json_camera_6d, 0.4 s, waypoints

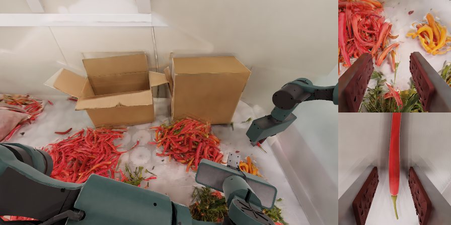R 354 118 646, -1 67 74, 93 -26 25, 26. L 166 167 468, 24 13 96, 93 25 -26, 32. Base. Camera 559, -1 -70 -71
{"right": {"position": [0.354, 0.118, 0.646], "rotation": [-0.357, -0.698, 0.621, 0.934, -0.259, 0.246], "gripper": 0.026}, "left": {"position": [0.166, 0.167, 0.468], "rotation": [0.277, -0.959, 0.060, 0.932, 0.253, -0.262], "gripper": 0.032}, "base": [0.000, 0.000, 0.000]}

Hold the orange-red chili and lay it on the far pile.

{"right": {"position": [0.355, 0.116, 0.647], "rotation": [-0.357, -0.697, 0.622, 0.934, -0.260, 0.246], "gripper": 0.004}, "left": {"position": [0.166, 0.166, 0.468], "rotation": [0.276, -0.959, 0.060, 0.931, 0.252, -0.263], "gripper": 0.032}, "base": [0.000, 0.000, 0.000]}
